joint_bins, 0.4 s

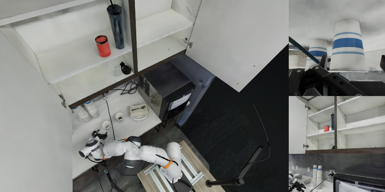R joints 53 60 -7 -68 -52 107 125, 625 391 96, 52 -65 -56, 78 63 0, 88. Camera -36 291 1530, 47 -30 -83, -53 -85 0

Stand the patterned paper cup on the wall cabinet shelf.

119 132 122 124 125 142 128 255
